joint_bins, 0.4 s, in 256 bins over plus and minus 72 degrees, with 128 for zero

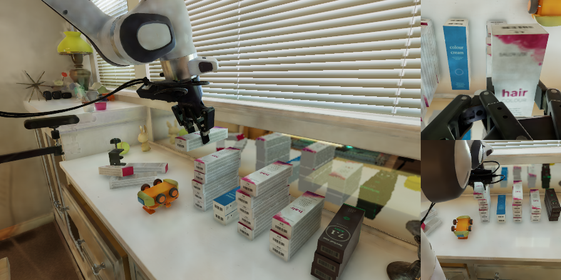R joints 12 0 -11 -127 1 142 -4, 595 13 215, 26 2 -97, -9 100 -1, 46. Camera 215 -469 388, 63 72 -28, 75 -66 -2

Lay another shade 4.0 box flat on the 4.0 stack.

128 128 128 128 128 128 128 18
